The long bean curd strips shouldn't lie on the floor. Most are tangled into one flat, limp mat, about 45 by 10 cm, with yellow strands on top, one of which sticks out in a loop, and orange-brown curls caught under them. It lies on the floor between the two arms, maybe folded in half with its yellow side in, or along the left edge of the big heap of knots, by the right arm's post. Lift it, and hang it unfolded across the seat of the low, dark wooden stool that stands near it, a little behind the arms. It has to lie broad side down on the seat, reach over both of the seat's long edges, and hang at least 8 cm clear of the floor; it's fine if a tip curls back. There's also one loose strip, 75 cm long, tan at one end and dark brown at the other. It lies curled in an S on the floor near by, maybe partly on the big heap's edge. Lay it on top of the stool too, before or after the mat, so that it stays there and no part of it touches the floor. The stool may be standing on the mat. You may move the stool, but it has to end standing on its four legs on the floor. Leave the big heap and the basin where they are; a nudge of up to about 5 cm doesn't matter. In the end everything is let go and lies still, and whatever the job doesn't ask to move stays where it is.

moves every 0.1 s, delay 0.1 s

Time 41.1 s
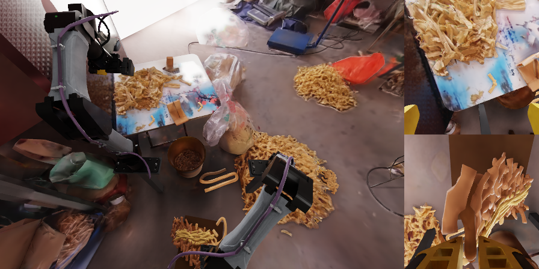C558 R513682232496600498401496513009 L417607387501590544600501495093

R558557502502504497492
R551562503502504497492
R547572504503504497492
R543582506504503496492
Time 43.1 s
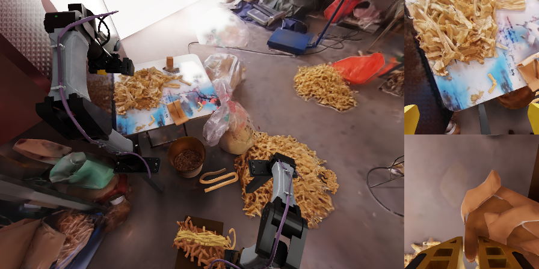C558 R535736224493600494401493516009 L417607387501590544600501495093

R517514524507500493492
R517514524507500493492
R517513523507500493492
R517513523507500493492
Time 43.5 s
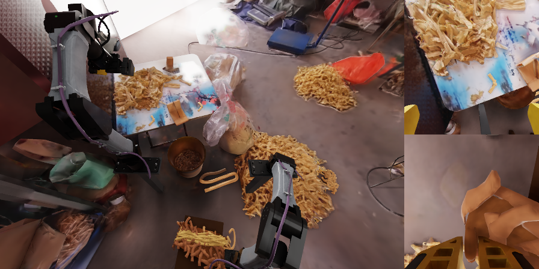C558 R535736224492600494402493516009 L417607387501590544600501495093

R517513523507500493492
R516513523507500493492
R516512523507500493492
R517512523507500493492
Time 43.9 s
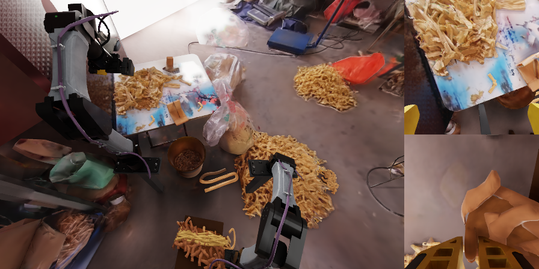C558 R535736224492600494402493516009 L417607387501590544600501495093

R517512523507500493492
R517512523507500493492
R516512523507500493492
R516512523507500493492
R516512523507500493492
R517512523507500493492
R517512523507500493492
R517511523507500493526
R516511523507500493526
R515510522507500494520
R507502514505500498500
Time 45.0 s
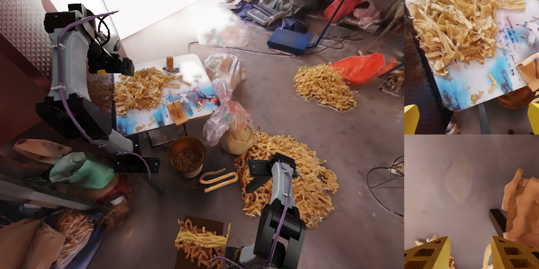C558 R539740228498600497401498516033 L417607387501590544600501495093

R499495503
R496494498
R495494497
R496473497
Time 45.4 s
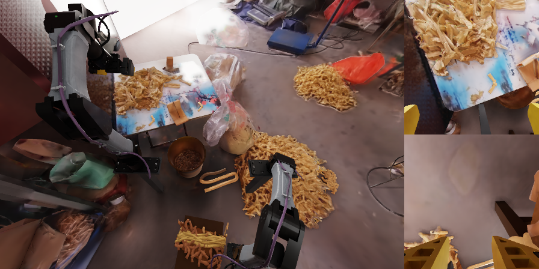C558 R541741231500600501401500516034 L417607387501590544600501495093

R497452496
R492428496
R483412492497501503500
R480427517497508503500
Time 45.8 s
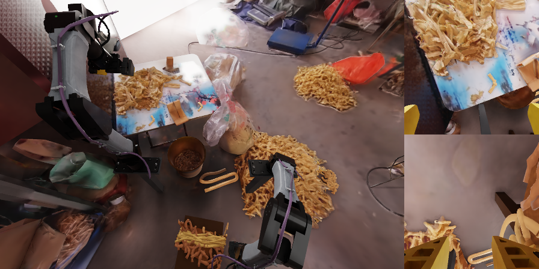C558 R541729232501600502401501516034 L417607387501590544600501495093

R482448548500514502500
R487483579505521500500
R490504584505524501500
R489513576501525504500
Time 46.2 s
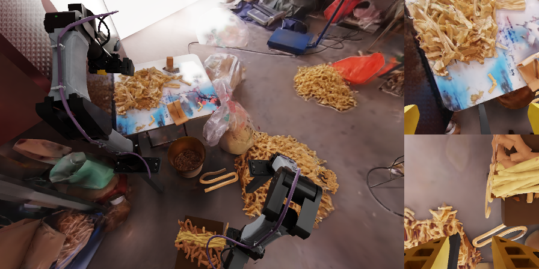C558 R538715249503600504405501532034 L417607387501590544600501495093

R483514567498525508500
R475513559495525512500
R470514557494524514500
R469516559495523515500
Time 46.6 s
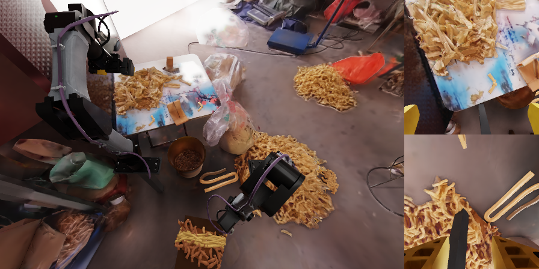C558 R541721279509599510419501558034 L417607387501590544600501495093

R470518563497522515500
R472522567499520514500
R476525572501518512500
R476529572502516512500
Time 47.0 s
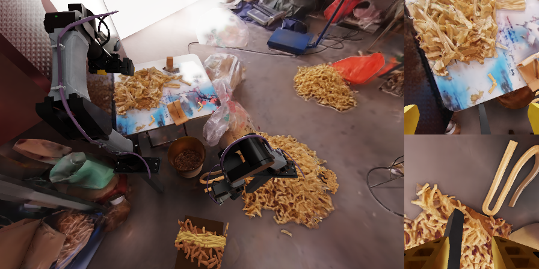C558 R538725299505600506439498579034 L417607387501590544600501495093

R477532573503514511500
R478542568504511510500
R476551564505509510500
R473564548505503510500
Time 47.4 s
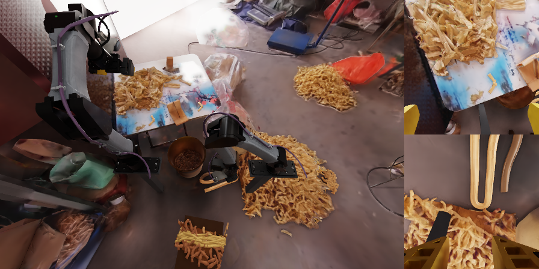C558 R538738324504600505467497594034 L417607387501590544600501495093

R477571534505499509500
R483575519505496507500
R488576510504495506500
R488569508504495506500
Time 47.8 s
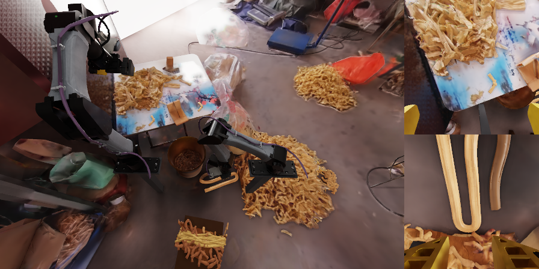C558 R534763334500600506473494596034 L417607387501590544600501495093

R487563508504496505500
R488554508504497505500
R490550507504497504500
R496532505503497502500
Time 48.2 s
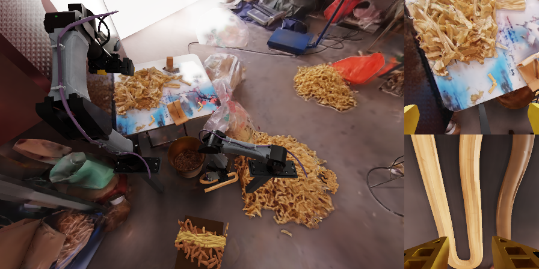C558 R531784334497600508472492596034 L417607387501590544600501495093

R499516503503497501500
R500504503502497500500
R499502504502497500500
R499502504502497500500
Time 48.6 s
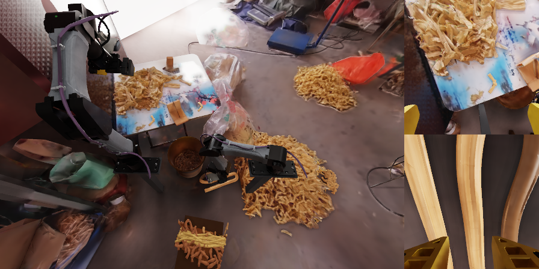C558 R531789335496600508472491596034 L417607387501590544600501495093

R499502504502497500500
R500502503502498500500
R501502502
R502501501
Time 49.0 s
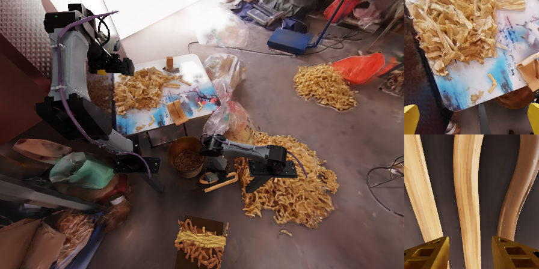C558 R530790335495599509470490595034 L417607387501590544600501495093

R502501501
hold
hold
hold
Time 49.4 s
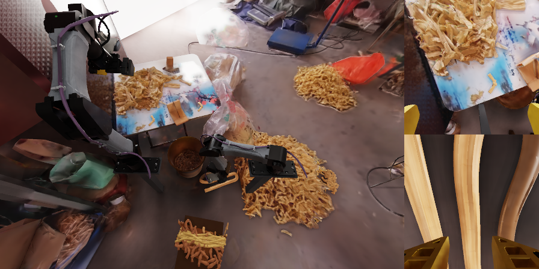C558 R531790335496599510469490595034 L417607387501590544600501495093

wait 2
R498509501501500501500
R498518501501499501500
R499522501
R500520500
R501515499
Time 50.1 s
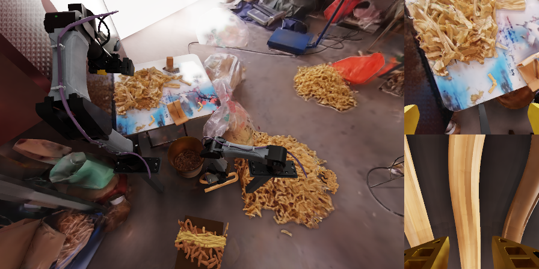C558 R530795336494599511469488594034 L417607387501590544600501495093

R501512499
R503507499500499498466
R505504498499499497466
R505503499500500497487
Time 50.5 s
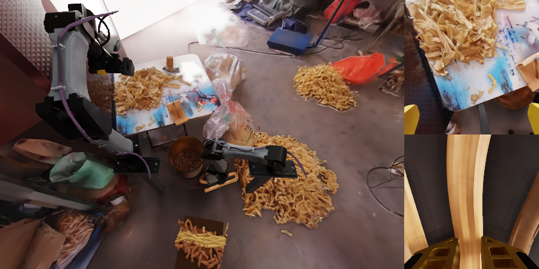C558 R530798336494599510469488594012 L417607387501590544600501495093

R504501499500500497491
R504500499500500498491
R504500498500500497491
R504501499
R502501499
R504501499
R504501499
R504501499
R504500499
R504500499
R504501498
R504479497
R504457494
R501435494
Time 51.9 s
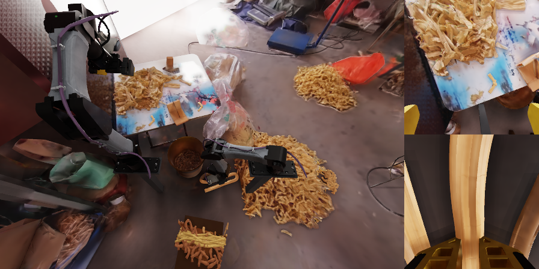C558 R533797335496599510469489594010 L417607387501590544600501495093

R485423497
R469417500501501507491
R468414499501501508491
R475412496500502507491
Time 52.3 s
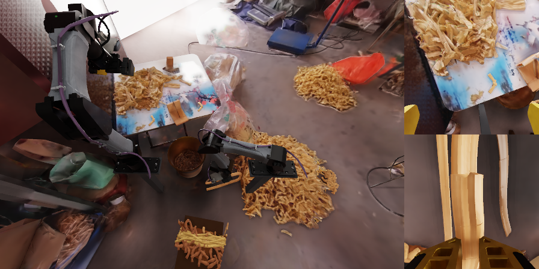C558 R536773333501600509467492594010 L417607387501590544600501495093

R482412492499502505491
R488413489498501503491
R493413486497501501491
R497413484496499499491
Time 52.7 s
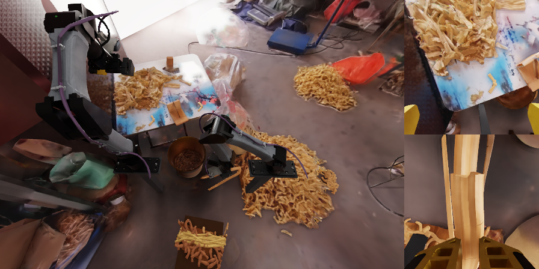C558 R531745332495599510467489594010 L417607387501590544600501495093

R502414482495497497491
R506415479495494495491
R511416476494492493491
R517417473493488490491
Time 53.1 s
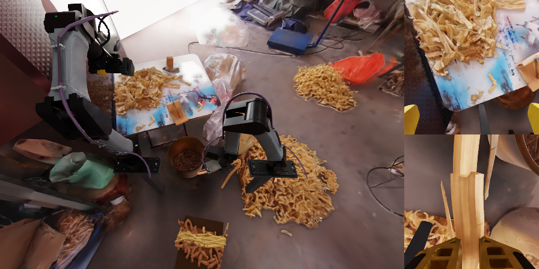C558 R525716330490599511463486592010 L417607387501590544600501495093

R520418472493485488491
R519418472494482488491
R517416472494481488491
R515417467495479489491
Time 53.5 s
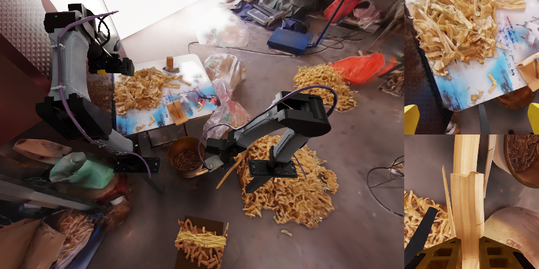C558 R524690325490599508451488586010 L417607387501590544600501495093

R514418463495478489491
R510427450495477490491
R506434442496477491491
R500451430497478493491
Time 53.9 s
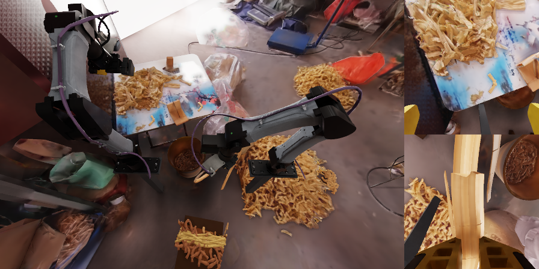C558 R520666313492600505431491572010 L417607387501590544600501495093

R495465425497480494491
R491484422498484494491
R487492422499487496491
R483494421499489498491
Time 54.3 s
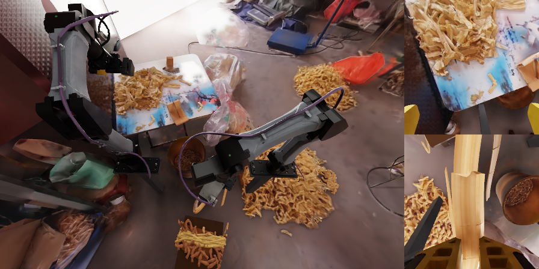C558 R514656289495600503414494550010 L417607387501590544600501495093

R479493420499489500491
R477493421499489501491
R478493422499489501491
R480495424500488501491
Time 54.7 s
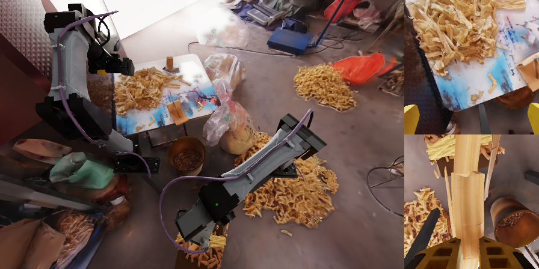C558 R506657266494600502407494536010 L417607387501590544600501495093

R481497425501488500491
R485514435502488500491
R489531445503489499491
R499551469504492498491
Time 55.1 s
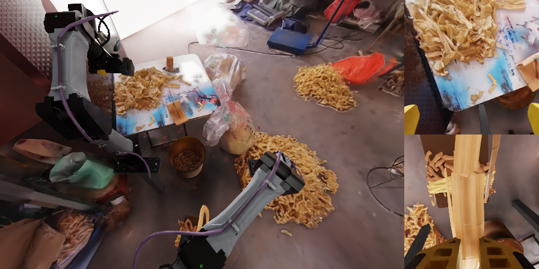C558 R494660236491600499403491522010 L417607387501590544600501495093

R502561483503494498491
R502566492501497500491
R499569491499498502491
R496573489497498504491
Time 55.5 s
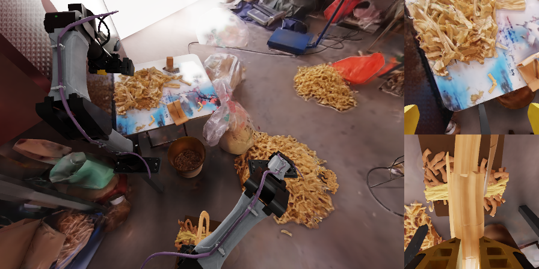C558 R495681233496600505402495517010 L417607387501590544600501495093

R496575488496498504491
R495572487496498504491
R494569486496498504491
R495560487496498504491
